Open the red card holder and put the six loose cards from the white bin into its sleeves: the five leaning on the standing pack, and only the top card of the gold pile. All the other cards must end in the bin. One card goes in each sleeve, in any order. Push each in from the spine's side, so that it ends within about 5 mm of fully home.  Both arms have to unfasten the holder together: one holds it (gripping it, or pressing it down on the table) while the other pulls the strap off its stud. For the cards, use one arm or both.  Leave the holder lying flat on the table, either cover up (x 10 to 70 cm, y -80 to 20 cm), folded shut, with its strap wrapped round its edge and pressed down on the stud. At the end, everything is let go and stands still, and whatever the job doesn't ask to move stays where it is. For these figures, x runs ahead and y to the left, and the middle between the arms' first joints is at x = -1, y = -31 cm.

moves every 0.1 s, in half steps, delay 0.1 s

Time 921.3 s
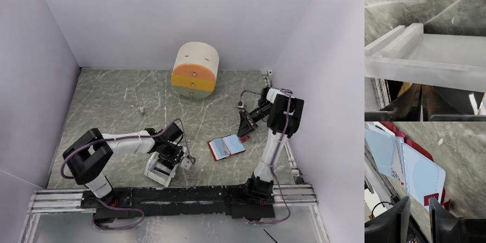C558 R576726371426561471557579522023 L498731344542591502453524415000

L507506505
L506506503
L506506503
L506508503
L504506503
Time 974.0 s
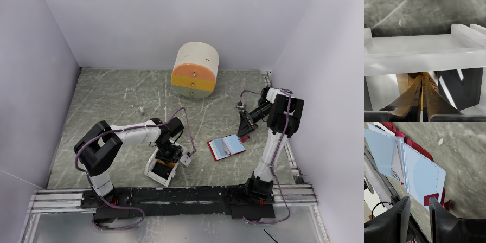C558 R576726371426561471557579522023 L493730333532589468452486413000

L505502511
L505502509
L505502509
L503502508
L503502508
L503502507
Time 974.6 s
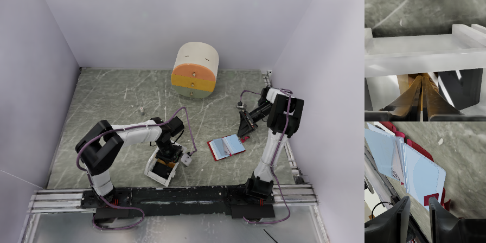C558 R576726371426561471557579522023 L493730334532589468452486413000

L503502505
L503502505
L503502505
L504502503
L502502502
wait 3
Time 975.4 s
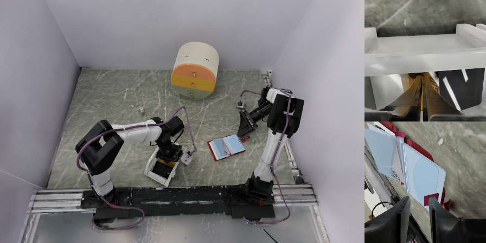C558 R576726371426561471557579522023 L493730334533589469452487413000

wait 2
L497500495
L497500495
L495500493
L493500491
L492500489
L492498485
L492498485
L492498487
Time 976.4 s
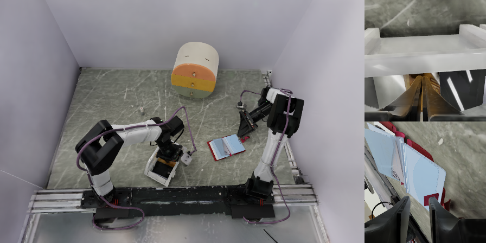C558 R576726371426561471557579522023 L494730335533589470452489413000

L492498487
L490498486
L492498487
L492498487
L492498487
L492498487
L492498487
L492498487
L492498487
L492498487
L492498487
L492492485
L492484487
L492484487
L490484486
L492484487
L492484487
L490484484
L492484485
L492486487
L493486491
L499488494
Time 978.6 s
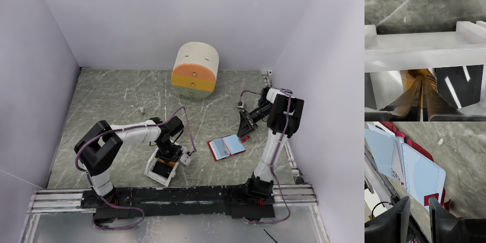C558 R576726371426561471557579522023 L492730334531590469452487413000

L504490499
L506494499
L508496499
L506498501
L506498501
L506498501
L506498501
L506498501
L506498501
L506498501
L506498501
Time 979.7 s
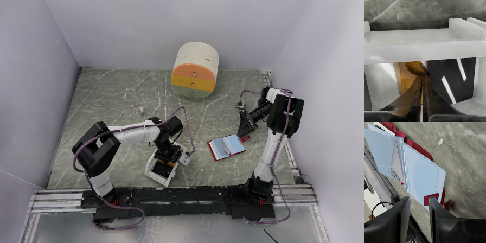C558 R576726371426561471557579522023 L492729333532590469452487413000

L506498501
L505492505498500500514
L503484508496500501506
L499484506493500503508
L494490499491500509500
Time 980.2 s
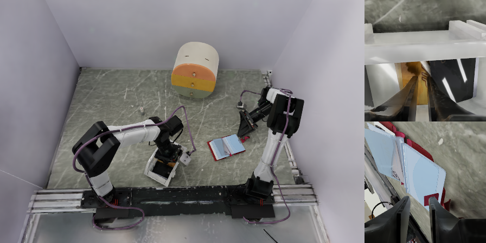C558 R576726371426561471557579522023 L493727334533589469452487413006

L486502488488502512510
L480508483486502516507
L481510481486502516512
L481512481483502518508
L484516486486500514505
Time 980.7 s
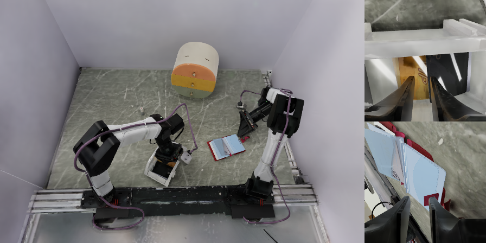C558 R576726371426561471557579522023 L492725333530589466453483414021

L486518488486500514500
L487522490486500512500
L489524490486502510500
L491520493491502509500
L493516495493502507500
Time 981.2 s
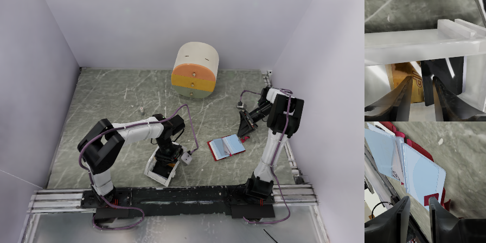C558 R576726371426561471557579522023 L491727331526588461454477415021

L492510497493502507500
L492510497493500507500
L492510497493502507500
L492510497495502505500
L492510497495502505500
L494506497
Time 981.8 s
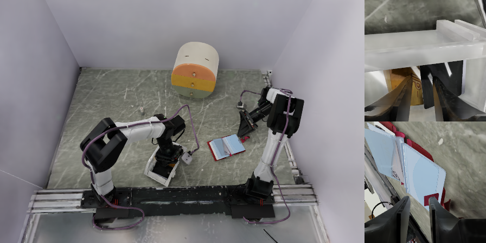C558 R576726371426561471557579522023 L491728331525588460454474415021

L496502497
hold
hold
hold
hold
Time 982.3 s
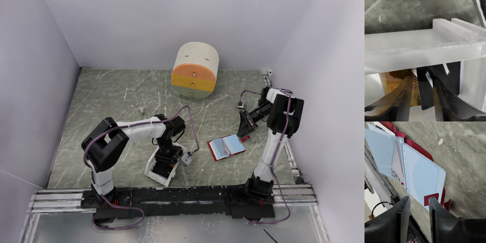C558 R576726371426561471557579522023 L490729330523588458454472416021

L500500500498500502500
L498500498495500503500
L495500493493500503500
L492500489491500505500
L492500489489498505500
L492500489489498506500
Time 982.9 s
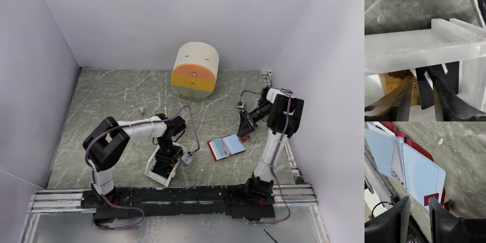C558 R576726371426561471557579522023 L490728330522587456453470417021

L493500491489498506500
L491498491489498506500
L491498491489498505500
L491496491492498503500
L491496491493498503500
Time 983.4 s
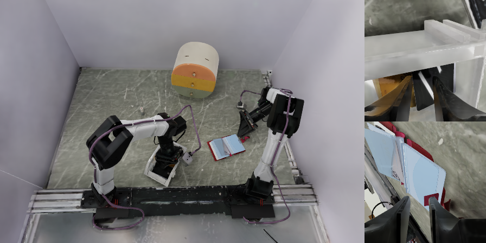C558 R576726371426561471557579522023 L489728328519586452454465418021

L491496493493498503500
L493496495
L494498497
L496500497
L496500497
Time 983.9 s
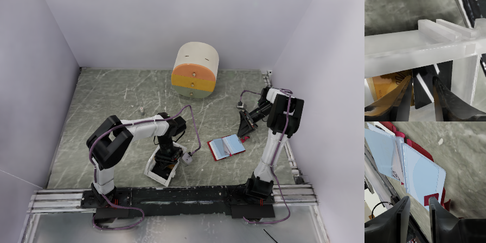C558 R576726371426561471557579522023 L489727327519585450454463419021

L494500497
L496500499
L496500499
hold
hold
hold
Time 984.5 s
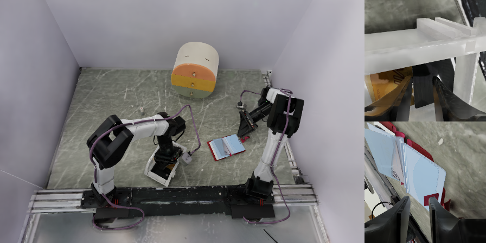C558 R576726371426561471557579522023 L488728327519584449455461419021

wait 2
L500498498498500502500
L498496498493500503500
L499494496491500505500
L497492495489500506500
L495490493489500506500
L493488493489502506500
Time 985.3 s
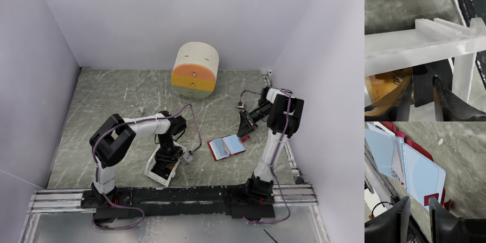C558 R576726371426561471557579522023 L489726327517582446457457421021

L493488491489502506500
L493488491489502505500
L493492493491500505500
L493494495493500503500
L494498497
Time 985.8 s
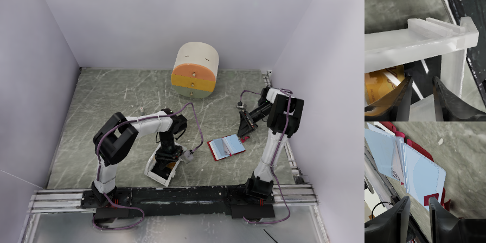C558 R576726371426561471557579522023 L488725326514580442458452423021

L496498497
hold
hold
hold
hold
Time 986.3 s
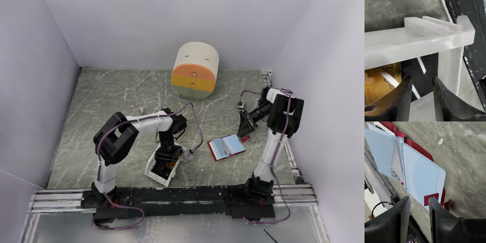C558 R576726371426561471557579522023 L488724326514579441458450424021

L505502511507500497500
L511502520511500494500
L511502520511500494500
L514504526515500492500
L516504531517500492500
L514504528515500492500
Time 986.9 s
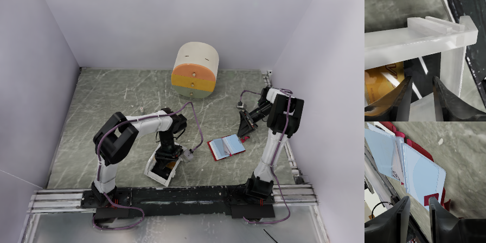C558 R576726371426561471557579522023 L488725327515580442458452423021

L512508526515500494500
L509514523513500496500
L507516521513502496500
L504516517510502497500
L500518514508502499500
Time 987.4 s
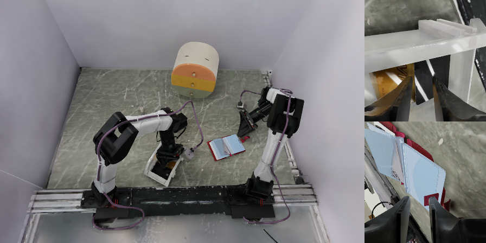C558 R576726371426561471557579522023 L490725329518581444456456422021

L498522512508502501500
L497524510508500501500
L497522510508500501500
L495518507508500501500
L491516505506500503500
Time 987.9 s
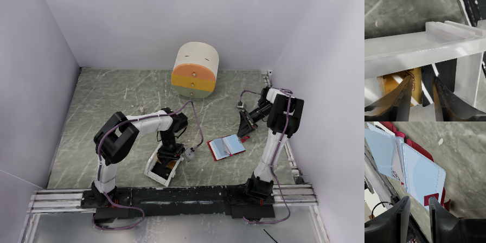C558 R576726371426561471557579522023 L491726330519582445456457421021

L492516503505500505500
L490516503505500505500
L492512503503500505500
L493508503
L497504504
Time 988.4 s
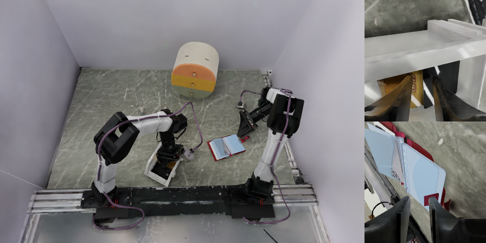C558 R576726371426561471557579522023 L490728330518582446456458421021

L497502504
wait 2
L498502498
L497502495
L495502493
L494502489
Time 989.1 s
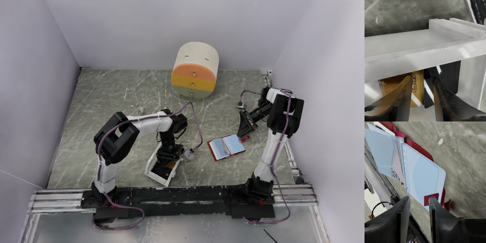C558 R576726371426561471557579522023 L490728330518583446456458421021

L492502487
L490502484
L490500484
L490500484
L490500484
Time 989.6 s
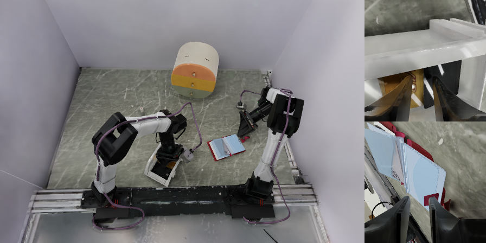C558 R576726371426561471557579522023 L490728330519583448456460420021

L490500484
L490500484
L490500484
L490500484
L490500484
L490500484
L490500484
L490500484
L490500484
L490500484
L494500489
L495500495
L498500500
L499498504
L501488506500502502500
L503476507504502501500
L510478518517502492493
L518478527527500484493
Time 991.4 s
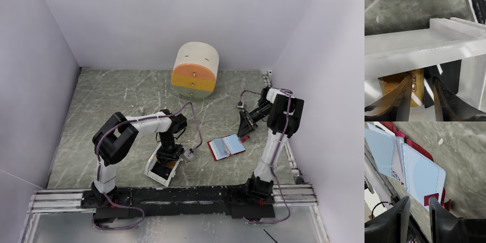C558 R576726371426561471557579522023 L490728331518584448456460420019

L527480538538500473488
L533480539543500468492
L533480535534500473495
L535484535532500474494
L536490531528500476494
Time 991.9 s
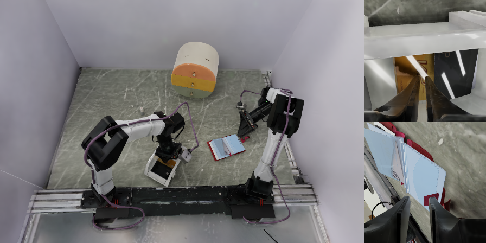C558 R576726371426561471557579522023 L491728335526589463453478414003

L531490523523500479500
L529488520519500482500
L530488518516502484500
L524490514512502486500
L519492507508502489500
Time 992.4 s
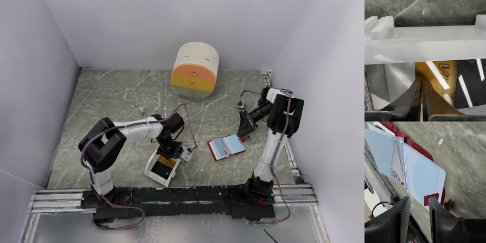C558 R576726371426561471557579522023 L493731339532591472453490412000

L518492505508502489500
L516494502505502491500
L514496500505502493500
L514494500503502492500
L512494498503502494500
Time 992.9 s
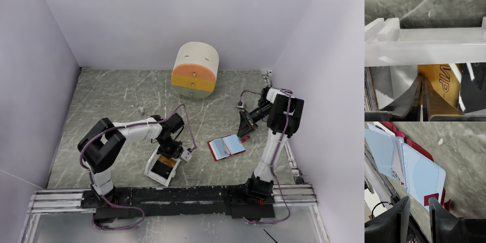C558 R576726371426561471557579522023 L494731340534591474453493412000

L510494497503502494500
L511494495501502494500
L511494495501502494500
L510494497
L508494497
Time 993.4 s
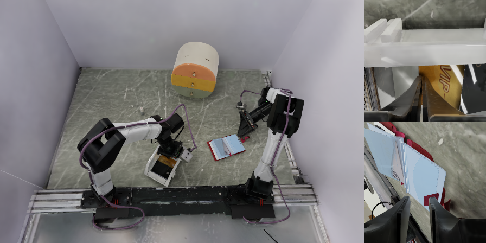C558 R576726371426561471557579522023 L495731341535590475453494412000

L507494497
L507494495
L505494495
L505494495
L505494495
